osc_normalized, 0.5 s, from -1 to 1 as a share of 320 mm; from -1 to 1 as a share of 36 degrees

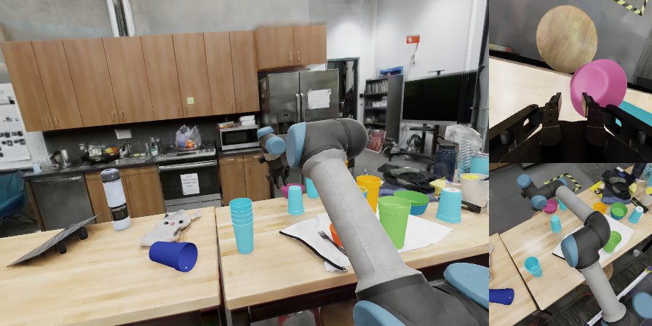R 845 -2 80, 4 -26 -97, 16 -95 26, 32. Camera -211 438 495, 94 -23 -24, -26 -96 -10

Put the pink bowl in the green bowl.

[0.005, -0.015, -0.071, 0.001, -0.002, 0.004, 0.25]
